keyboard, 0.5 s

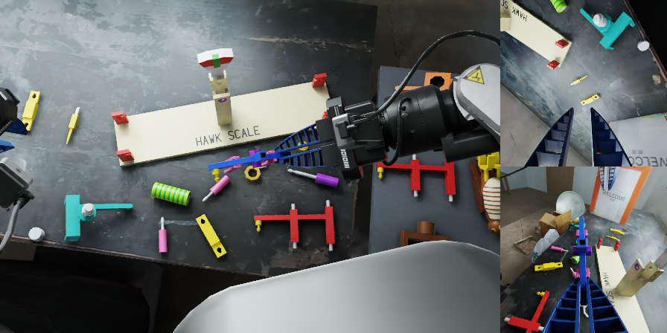R 46 734 237, -93 33 -14, -21 -19 96, 8. L -328 665 243, 9 96 25, -70 24 -67, 22. Camera 869, 0 96 29, 100 0 0

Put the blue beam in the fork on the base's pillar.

R> f21 s9 k9 e3 x8
